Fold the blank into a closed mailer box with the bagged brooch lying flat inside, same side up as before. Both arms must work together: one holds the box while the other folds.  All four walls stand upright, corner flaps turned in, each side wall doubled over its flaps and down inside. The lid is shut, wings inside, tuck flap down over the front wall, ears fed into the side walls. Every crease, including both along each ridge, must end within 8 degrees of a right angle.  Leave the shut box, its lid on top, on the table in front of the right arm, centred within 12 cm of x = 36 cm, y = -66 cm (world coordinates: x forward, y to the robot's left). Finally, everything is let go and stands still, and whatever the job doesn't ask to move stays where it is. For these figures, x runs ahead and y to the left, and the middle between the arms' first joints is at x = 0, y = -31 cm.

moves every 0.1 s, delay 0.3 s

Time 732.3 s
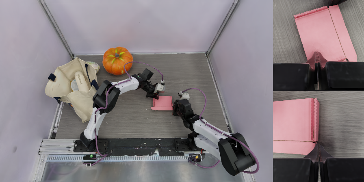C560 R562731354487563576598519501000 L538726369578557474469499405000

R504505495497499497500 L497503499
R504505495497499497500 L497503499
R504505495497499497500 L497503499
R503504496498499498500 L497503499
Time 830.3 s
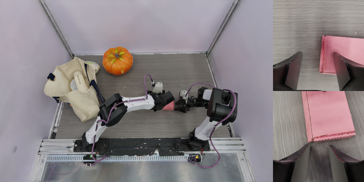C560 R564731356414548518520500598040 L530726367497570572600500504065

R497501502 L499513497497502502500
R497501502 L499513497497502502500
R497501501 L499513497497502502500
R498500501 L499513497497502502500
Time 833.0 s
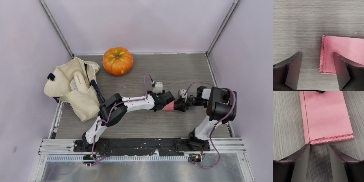C560 R563731358414548517520502598040 L530726367497570572600500504065

R499499498 L499513497497502502500
R499499498 L499513497497502502500
R499499498 L499513497497502502500
R499499498 L499513497497502502500
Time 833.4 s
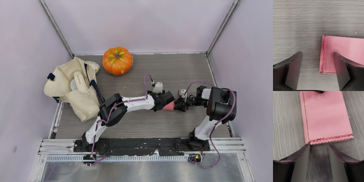C560 R563731358414548517520502598040 L530726367497570572600500504065

R499499498 L499513497497502502500
R499499498 L499513497497502502500
R499499498 L499513497497502502500
L499513497497502502500
L499513497497502502500
L499513497497502502500
L499513497497502502500
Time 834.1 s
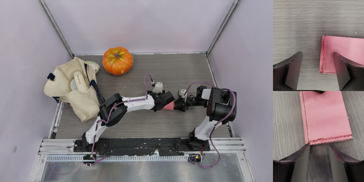C560 R563731358414548518520500598040 L530726367497570572600500504065

L499513497497502502500
R499500498 L499513497497502502500
R499500498 L499513497497502502500
R499500497 L499513497497502502500
R499499497 L499513497497502502500
R499499497 L499513497497502502500
R499499496 L499513497497502502500
R499499496 L499513497497502502500
R499498496 L499513497497502502500
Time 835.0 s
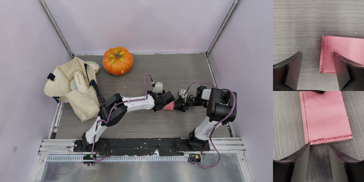C560 R563731358414548518520500598040 L530726367497570572600500504065

R499498496 L499513497497502502500
R499498496 L499513497497502502500
R499498495 L499513497497502502500
R499498495 L499513497497502502500
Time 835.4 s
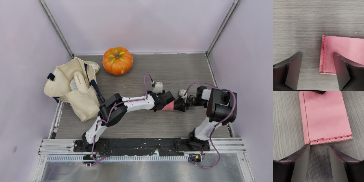C560 R563731358414548518520499598040 L530726367497570572600500504065

R499498495 L499513497497502502500
R499498495 L499513497497502502500
R499498495 L499513497497502502500
R499498495 L499513497497502502500
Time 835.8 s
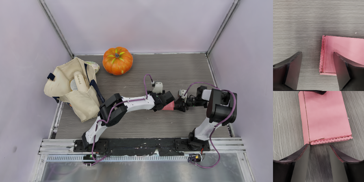C560 R563731358414548518520499598040 L530726367497570572600500504065

R499498495 L499513497497502502500
R499499496 L499513497497502502500
R499499497 L499513497497502502500
R499500498 L499513497497502502500
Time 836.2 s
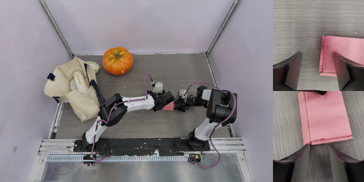C560 R563730357414548518520499598040 L530726367497570572600500504065

L499513497497502502500
L499513497497502502500
L499513497497502502500
L499513497497502502500
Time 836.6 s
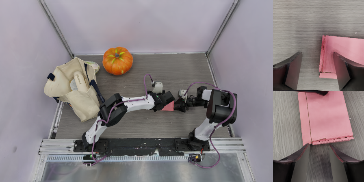C560 R563730357414548518520500598040 L530726367497570572600500504065

L499513497497502502500
R500499499 L499513497497502502500
R500498499 L499513497497502502500
R500498499 L499513497497502502500
R501497499 L499513497497502502500
R501496499 L499513497497502502500
R501495499 L499513497497502502500
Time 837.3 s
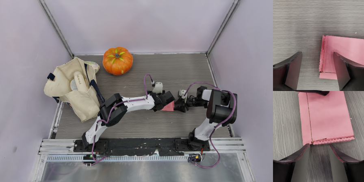C560 R563730356414548517520501598040 L530726367497570572600500504065

R501495500 L499513497497502502500
R501495501 L499513497497502502500
R503496504 L499513497497502502500
R504497505503501498500 L499513498497502502500
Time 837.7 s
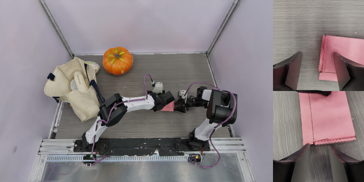C560 R563729355414548516520503598040 L530726367497570572600500504065

R505498506504501498500 L499513497497502502500
R505497507504501497500 L499513497497502502500
R505497507504501497500 L499513497497502502500
R505497508504501497500 L499513497497502502500
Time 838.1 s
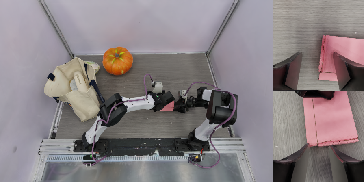C560 R562728354413546515520505598040 L530726367497570572600500504065

R505499508504501497500 L499513497497502502500
R506500508504501497500 L499513497497502502500
R506500508504501497500 L499513497497502502500
R506501508504501497500 L499513497497502502500
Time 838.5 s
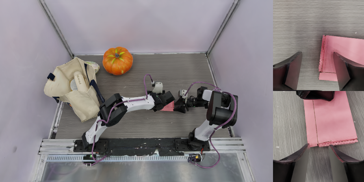C560 R562727354413546516520504598040 L530726367497570572600500504065

R506501508504500497500 L499513498497502502500
R505501507503500497500 L499513497497502502500
R505501507503500497500 L499513497497502502500
R504501506503500498500 L499513497497502502500
R504501505502500498500 L499513497497502502500
R503501504 L499513497497502502500
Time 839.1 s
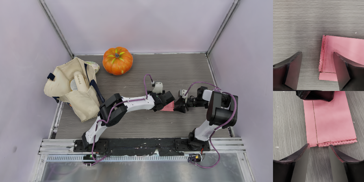C560 R562727354413546516520504598040 L530726367497570572600500504065

R503501503 L499513498497502502500
R503501502 L499513498497502502500
R502502500 L499513497497502502500
R501502499 L499513497497502502500
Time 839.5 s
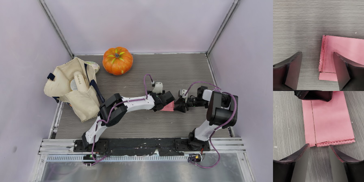C560 R562726355413546517520502598040 L530726367497570572600500504065

R500502499 L499513498497502502500
L499513497497502502500
L499513497497502502500
L499513497497502502500
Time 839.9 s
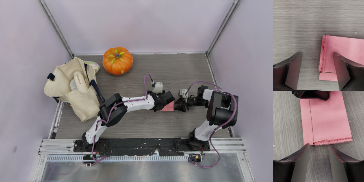C560 R563726356414547517520501598040 L530726367497570572600500504065

L499513497497502502500
L499513497497502502500
L499513497497502502500
L499513497497502502500
L499513497497502502500
R501499500 L499513497497502502500
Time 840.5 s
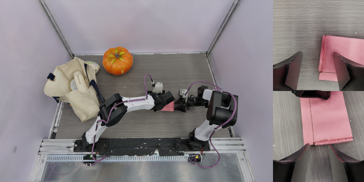C560 R563727356414547517520501598040 L530726367497570572600500504065

R502499500500501500500 L499513497497502502500
R503499500 L499513497497502502500
R504500499500502500500 L499513497497502502500
R503502498 L499513497497502502500
R502504497 L499513498497502502500
R500506496 L499513498497502502500
R499507495 L499513497497502502500
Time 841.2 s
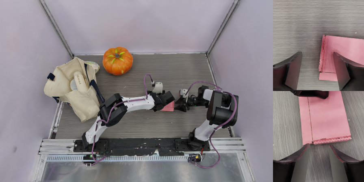C560 R564727356414547518521501598040 L530726367497570572600500504065

R498508495 L499513497497502502500
R498508493 L499513497497502502500
R496507492 L499513497497502502500
R494506491497501501500 L499513497497502502500
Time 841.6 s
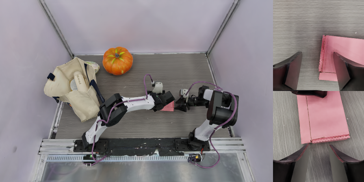C560 R564727357414547519522499598040 L530726367497570572600500504065

R493506491497501501500 L499513497497502502500
R493504491496501501500 L499513498497502502500
R493503492497500501500 L499513497497502502500
R492502492497500501500 L499513497497502502500
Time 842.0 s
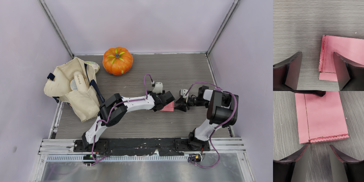C560 R564728357414547520522498598040 L530726367497570572600500504065

R493502492497500501500 L499513497497502502500
R494502491497500501500 L499513497497502502500
R494501491497500501500 L499513497497502502500
R495501491497500501500 L499513497497502502500
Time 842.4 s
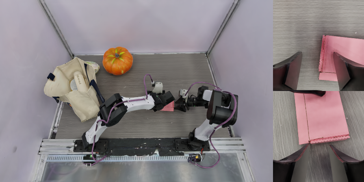C560 R564729357414548520522499597040 L530726367497570572600500504065

R495501491497500501500 L499513497497502502500
R495500492 L499513497497502502500
R497499495 L499513497497502502500
R497499497 L499513497497502502500
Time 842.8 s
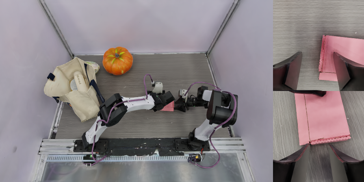C560 R563729356414548519522501597040 L530726367497570572600500504065

R498499497 L499513497497502502500
R498500498 L499513497497502502500
R498500498 L499513498497502502500
R498500498 L499513497497502502500
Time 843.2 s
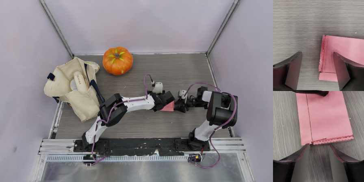C560 R563729356415548520522500597040 L530726367497570572600500504065

R498500498 L499513497497502502500
R498500498 L499513498497502502500
R498500498 L499513497497502502500
R498500498 L499513497497502502500
R498500498 L499513497497502502500
R499500498 L499513497497502502500
R499500498 L499513497497502502500
R499499498 L499513498497502502500
R499500498 L499513497497502502500
R499500499 L499513497497502502500
L499513497497502502500
L499513498497502502500
L499513498497502502500
L499513497497502502500
L499513497497502502500
R499499499 L499513497497502502500
R499498499 L499513498497502502500
R499497499 L499513497497502502500
R499497500 L499513498498502502500
R499496500 L499513498497502502500
R500496501 L499513498497502502500
R500495501 L499513498497502502500
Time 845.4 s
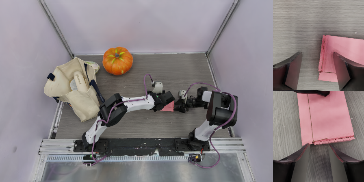C560 R563729355414548519522501597040 L530726367497570572600500504065

R500495502 L499513498498502502500
R500494503 L499513498497502502500
R502495506504501499500 L499513498497502502500
R504495507504501498500 L499513498497502502500
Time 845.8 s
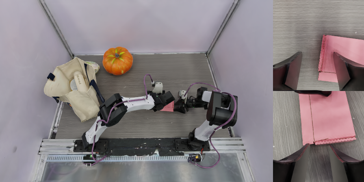C560 R562729354414548518522503597040 L530726367497570572600500504065

R504495507505501498500 L499513498497502502500
R504495507505501498500 L499513498498502502500
R504495508505501498500 L499513498498502502500
R504495508505501498500 L499513498497502502500
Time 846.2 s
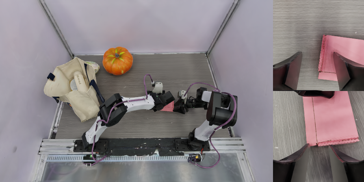C560 R561729353413547517522505597040 L530726367497570572600500504065

R504495507505501498500 L499513498497502502500
R504497507504500498500 L499513498497502502500
R504499506503500498500 L499513498497502503500
R504501505 L499513498497502502500
R503502505 L499513498497502502500
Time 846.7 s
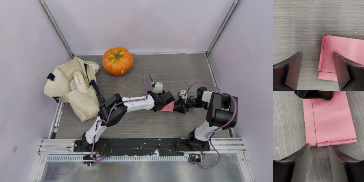C560 R561727354413547518522503597040 L530726367497570572600500504065

R503502505 L499513498497502502500
R503502504 L499513498497502502500
R503501503 L499513498497502502500
R503501503 L499513498497502502500
R503501503 L499513498497502503500
R502502502 L499513498497502503500
R501502501 L499513498497502502500
R501502500 L499513498497502502500
L499513498497502503500
